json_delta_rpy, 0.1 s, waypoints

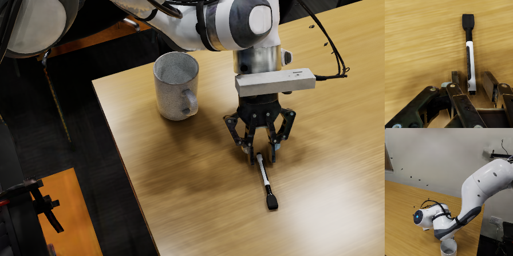R 630 -52 15, -19 -60 -78, -95 30 0, 38. Camera 288 -441 798, 26 53 -81, 90 -44 0

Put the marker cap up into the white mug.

{"arm": {"position": {"x": -1.8, "y": -1.1, "z": 12.6}, "rotation": {"roll": 0.4, "pitch": 0.1, "yaw": 0.0}}}
